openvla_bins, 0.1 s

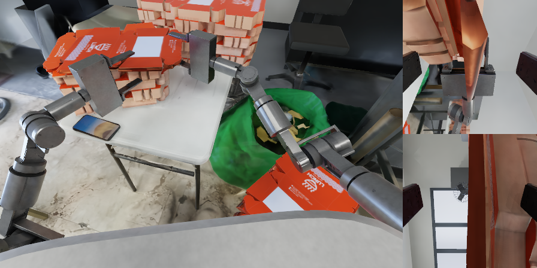R -103 -331 737, -82 -45 36, 0 63 77, 94. L -226 -220 641, 61 -61 51, 1 -63 -77, 94. Base. Head -6 50. Camera 564, 0 -64 -77

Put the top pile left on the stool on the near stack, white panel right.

128 130 124 128 127 128 255 128 128 124 130 129 128 255 128 128 128 128 128
